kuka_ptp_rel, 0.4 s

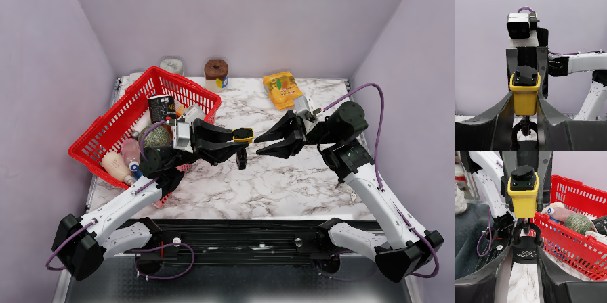R joints 25 62 65 7 -71 7, 174 -39 409, -11 99 6, 99 11 2, 30. L joints -41 61 44 59 36 -25, 167 14 445, 7 -84 54, -99 -11 -4, 25. Camera -151 56 973, 47 -2 -88, 0 -100 2

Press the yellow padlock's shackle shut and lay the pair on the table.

R: PTP_REL {A1 0.15, A2 0.09, A3 -0.05, A4 0.05, A5 0.10, A6 -0.06}
R: GRIP(29.6)
L: PTP_REL {A1 0.16, A2 -0.06, A3 0.00, A4 0.08, A5 0.07, A6 -0.19}
L: GRIP(0.0)
